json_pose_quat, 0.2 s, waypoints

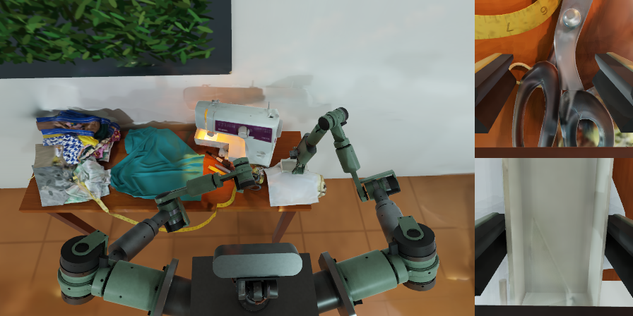R 512 -252 67, 0 17 -99, 100 -3 0, 60. L 467 -17 22, 24 -6 -97, 93 -27 25, 55. Camera -100 42 1231, 49 -3 -87, -4 -100 1
{"right": {"position": [0.512, -0.252, 0.067], "rotation": [0.060, -0.715, -0.694, -0.061], "gripper": 0.060}, "left": {"position": [0.467, -0.017, 0.022], "rotation": [0.098, 0.792, 0.598, 0.078], "gripper": 0.055}}

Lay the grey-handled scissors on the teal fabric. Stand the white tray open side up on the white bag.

{"right": {"gripper": 0.048}, "left": {"position": [0.464, -0.019, 0.019], "rotation": [0.099, 0.791, 0.599, 0.076], "gripper": 0.056}}
